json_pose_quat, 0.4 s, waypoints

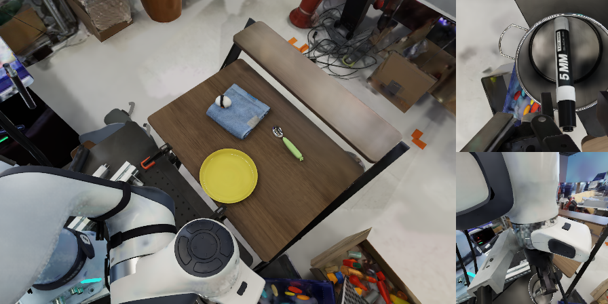R 225 -262 127, -7 -10 -99, 45 89 -12, 37. Camera 245 -275 821, 27 33 -91, 77 -64 0
{"arm": {"position": [0.225, -0.262, 0.127], "rotation": [0.022, -0.232, -0.971, 0.057], "gripper": 0.037}}

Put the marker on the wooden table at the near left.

{"arm": {"position": [0.221, -0.268, 0.059], "rotation": [0.025, -0.236, -0.970, 0.057], "gripper": 0.038}}
